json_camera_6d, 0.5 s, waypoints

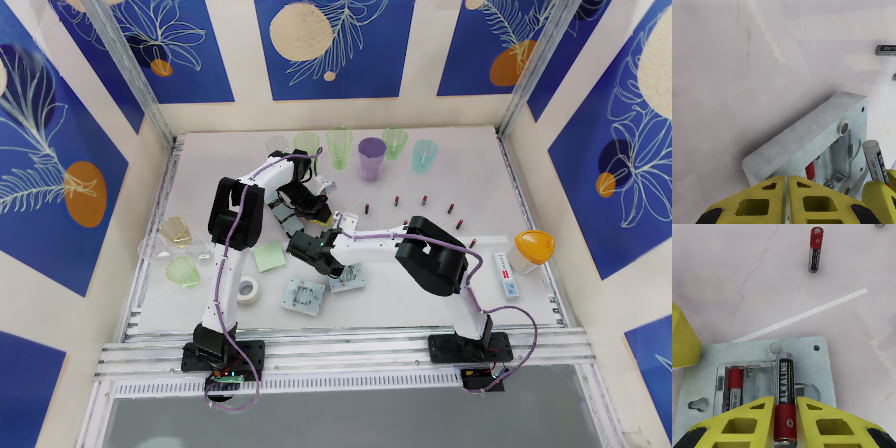R 21 41 1044, 24 -28 93, 93 33 -14, 9. L -26 -3 1091, 61 62 50, 64 0 -77, 0. Camera 971, -1 -52 -86
{"right": {"position": [0.021, 0.041, 1.044], "rotation": [0.267, -0.902, -0.340, 0.933, 0.330, -0.143], "gripper": 0.009}, "left": {"position": [-0.026, -0.003, 1.091], "rotation": [0.477, -0.783, 0.400, 0.638, -0.005, -0.770], "gripper": 0.000}}

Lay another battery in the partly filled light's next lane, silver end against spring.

{"right": {"position": [0.011, 0.027, 1.041], "rotation": [0.289, -0.863, -0.414, 0.932, 0.353, -0.085], "gripper": 0.000}, "left": {"position": [-0.028, 0.001, 1.098], "rotation": [0.478, -0.783, 0.398, 0.645, 0.005, -0.764], "gripper": 0.000}}
